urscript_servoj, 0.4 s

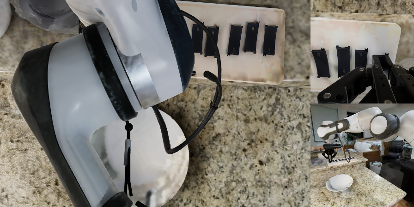R joints 15 50 10 -54 -10 109 26, 746 283 146, 8 0 -100, 1 100 0, 13. Camera 554 222 803, 12 1 -99, 3 -100 -1
servoj([0.2701, 0.8684, 0.1832, -0.9419, -0.1719, 1.8991, 0.4472])
rq_move(218)

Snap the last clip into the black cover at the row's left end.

servoj([0.2444, 0.8213, 0.1883, -0.9088, -0.1608, 1.8092, 0.4167])
rq_move(199)
